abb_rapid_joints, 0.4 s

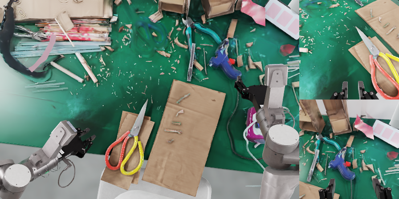R joints -8 13 1 -126 6 61 8, 462 -224 176, 79 14 -59, 17 -99 -1, 70. L joints -56 97 123 -131 -46 -10 13, 254 219 90, 60 -50 -62, -64 -77 1, 20. Camera 110 18 1125, 26 4 -97, 15 -99 0
T_ROB_R: MoveAbsJ [-8.3,12.9,1.3,-125.6,6.1,61.2,8.1], vmax, fine, tool0;
T_ROB_R: g_MoveTo 70.1;
T_ROB_L: MoveAbsJ [-55.7,96.6,123.4,-130.8,-45.8,-10.0,13.3], vmax, fine, tool0;
T_ROB_L: g_MoveTo 19.6;

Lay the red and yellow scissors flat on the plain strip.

T_ROB_R: g_MoveTo 70.2;
T_ROB_L: MoveAbsJ [-56.4,99.1,122.2,-129.9,-46.4,-10.5,10.0], vmax, fine, tool0;
T_ROB_L: g_MoveTo 19.8;
